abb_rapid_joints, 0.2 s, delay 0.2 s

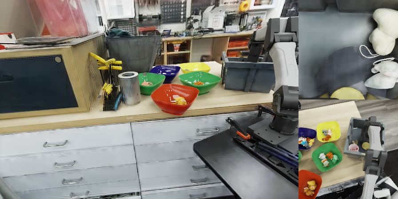R joints -43 145 129 -62 0 0, 365 -342 29, 16 -15 -97, -69 -72 0, 74. Camera -182 564 386, 82 -33 -48, -41 -91 -6
MoveAbsJ [-43.1,144.7,129.5,-61.8,0.3,0.5], vmax, fine, tool0;
g_MoveTo 74.0;

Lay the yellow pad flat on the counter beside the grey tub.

MoveAbsJ [-43.2,145.3,129.6,-62.6,-0.1,0.5], vmax, fine, tool0;
g_MoveTo 70.3;
